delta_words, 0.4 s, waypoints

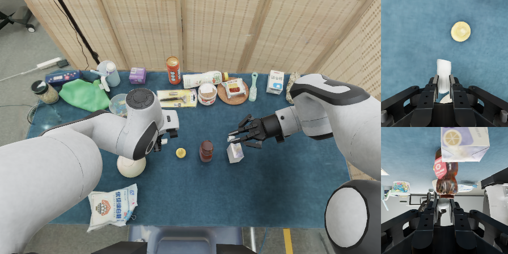R 163 700 255, -89 43 -15, 16 -3 -99, 17. L -126 762 261, -1 100 0, 18 0 -98, 15. Camera 864, 0 92 39, 100 0 0

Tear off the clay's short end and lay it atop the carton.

R right 34 down 39 near 25 tipaway 1 tipleft 1 close 17 L left 17 down 62 near 12 cw 1 tipright 1 close 15
